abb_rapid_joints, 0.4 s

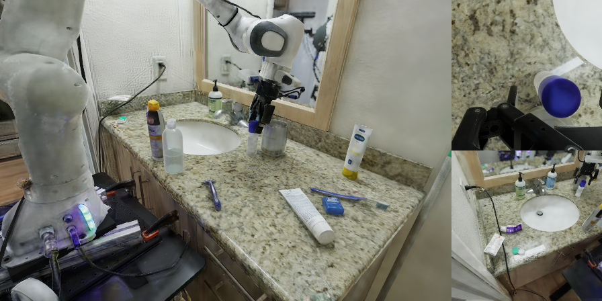R joints 6 23 -25 -107 16 113 11, 544 -134 93, -22 17 -96, 62 78 0, 88. Camera -99 -579 382, 67 60 -44, 67 -74 3
MoveAbsJ [6.4,22.9,-24.9,-107.3,15.8,113.0,11.1], vmax, fine, tool0;
g_MoveTo 87.5;

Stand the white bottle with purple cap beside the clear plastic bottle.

MoveAbsJ [6.4,23.7,-24.6,-109.6,16.4,116.8,10.4], vmax, fine, tool0;
g_MoveTo 88.2;
